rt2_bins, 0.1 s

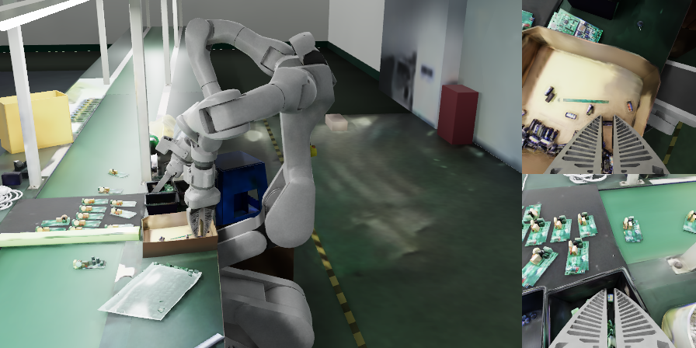R 216 -202 23, 60 -9 -79, -15 -99 0, 9. L 42 134 20, 9 -16 -98, -88 -47 0, 16. Base. Camera -54 1752 802, -5 -94 -34, -100 6 0

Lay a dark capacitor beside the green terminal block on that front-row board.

0 128 128 128 128 128 128 241 128 128 128 128 128 128 229 128 128 128
